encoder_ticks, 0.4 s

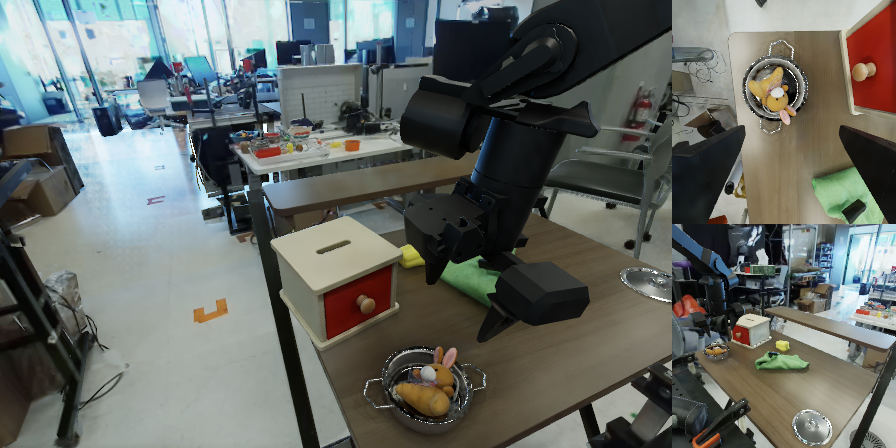R joints 27 133 104 -53 -6 -60, 413 236 123, 7 17 -98, 100 -4 7, 86. Camera 199 450 365, 84 -30 -46, -36 -93 -4
2361,3559,3227,1447,1975,1363,86

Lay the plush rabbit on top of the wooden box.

2397,3640,3274,1428,1965,1291,86
